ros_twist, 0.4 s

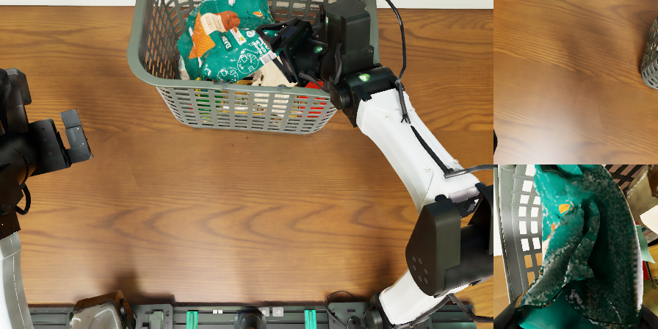R 481 -32 252, 60 65 -47, -25 -41 -88, 56. L 261 312 342, 61 15 -78, 23 -97 -1, 107. Camera 19 32 902, 33 -3 -94, -1 -100 3

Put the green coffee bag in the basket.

right_twist: {linear: {x: 0.013, y: 0.004, z: -0.030}, angular: {x: -0.02, y: 0.06, z: 0.02}}
right_gripper: {position: 0.070}
left_twist: {linear: {x: 0.000, y: 0.000, z: 0.000}, angular: {x: 0.00, y: 0.00, z: 0.00}}
left_gripper: {position: 0.108}
